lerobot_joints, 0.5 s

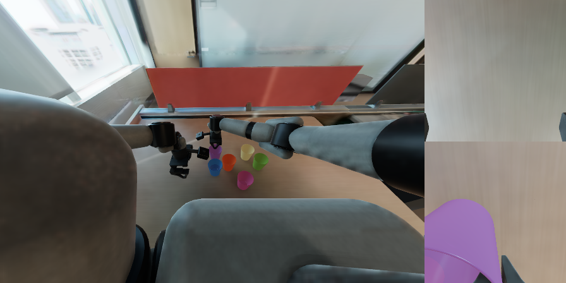R joints -48 -4 -62 -58 -24 49 -71, 544 43 77, -5 2 -100, 100 0 -5, 5. L joints -59 73 -78 -138 1 52 -54, 342 176 176, -4 -6 -100, -100 1 4, 89. Torso joints 640. Base. Camera 64 60 628, 69 0 -72, 0 -100 0
{"right_j1.pos": -48.4, "right_j2.pos": -3.8, "right_j3.pos": -62.4, "right_j4.pos": -58.4, "right_j5.pos": -23.6, "right_j6.pos": 48.8, "right_j7.pos": -70.7, "right_grip.pos": 5, "left_j1.pos": -58.5, "left_j2.pos": 72.9, "left_j3.pos": -77.9, "left_j4.pos": -137.6, "left_j5.pos": 1.1, "left_j6.pos": 52.1, "left_j7.pos": -54.1, "left_grip.pos": 99, "t1.pos": 640.0, "forward.pos": 0.0, "left.pos": 0.0, "turn_left.pos": 0.0}

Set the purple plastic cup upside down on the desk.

{"right_j1.pos": -47.0, "right_j2.pos": 12.2, "right_j3.pos": -55.9, "right_j4.pos": -79.4, "right_j5.pos": -11.8, "right_j6.pos": 45.0, "right_j7.pos": -67.5, "right_grip.pos": 0, "left_j1.pos": -54.9, "left_j2.pos": 78.5, "left_j3.pos": -72.1, "left_j4.pos": -128.6, "left_j5.pos": 15.9, "left_j6.pos": 25.8, "left_j7.pos": -48.2, "left_grip.pos": 93, "t1.pos": 640.0, "forward.pos": -0.1, "left.pos": -0.1, "turn_left.pos": 0.0}
